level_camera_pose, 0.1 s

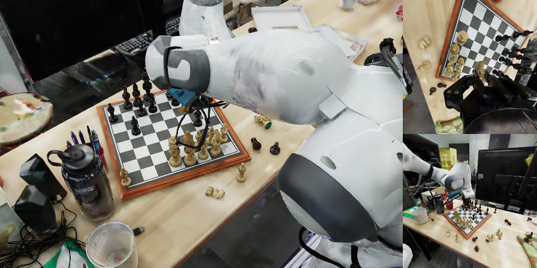R -35 649 692, -13 98 14, -67 -19 72, 24. Camera 798, 0 74 67, 100 0 0
R491662423487598514433481572024

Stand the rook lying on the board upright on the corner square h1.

R496661420472596500444484581000
